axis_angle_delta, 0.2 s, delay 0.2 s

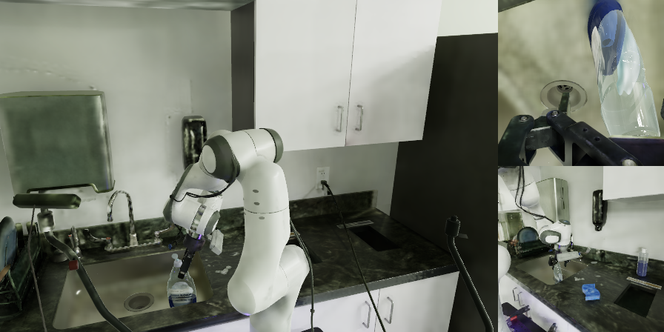R 478 130 39, 12 35 -93, -92 39 2, 88. Camera -717 366 818, 88 -38 -29, -39 -92 0

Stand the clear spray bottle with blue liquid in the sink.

position: -0.5 -1.5 4.0; rotation: -0.99 0.10 0.09 0.2; gripper: 8.7
